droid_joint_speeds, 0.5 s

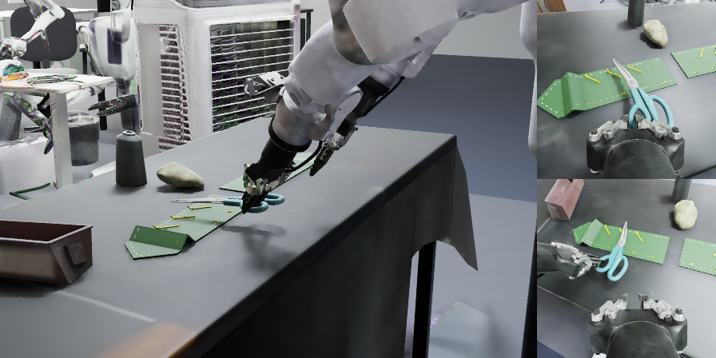R joints 12 62 -66 116 126 -15 67, 422 78 92, 43 30 -85, 42 -90 -10, 21. L joints -2 -23 60 -116 -102 22 -38, 484 201 45, 54 -20 -81, -23 -97 9, 13. Camera -113 1164 433, 48 -83 -28, -87 -50 0

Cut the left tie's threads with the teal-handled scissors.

[-0.02, -0.13, 0.03, 0.10, -0.02, -0.04, -0.01, 0.76, -0.15, -0.36, -0.09, 0.92, 0.40, 0.30, 0.82, 1.00]
